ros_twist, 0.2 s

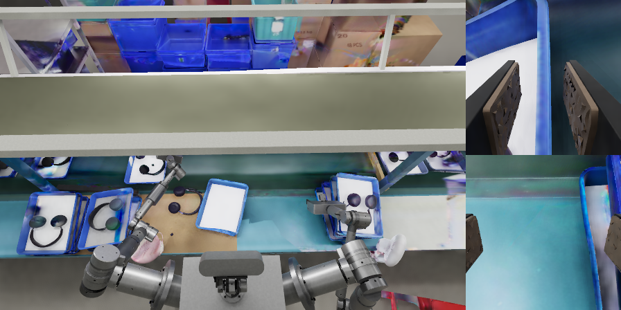R 372 -433 180, 55 4 -83, 1 -100 -4, 78. L 789 408 36, 71 30 -64, 0 -90 -43, 26. Camera -103 -1 1375, 54 -1 -84, -2 -100 0

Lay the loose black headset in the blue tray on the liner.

right_twist: {linear: {x: 0.000, y: 0.000, z: 0.000}, angular: {x: 0.00, y: 0.00, z: 0.00}}
right_gripper: {position: 0.078}
left_twist: {linear: {x: -0.085, y: -0.034, z: 0.089}, angular: {x: 0.00, y: 0.00, z: 0.00}}
left_gripper: {position: 0.026}
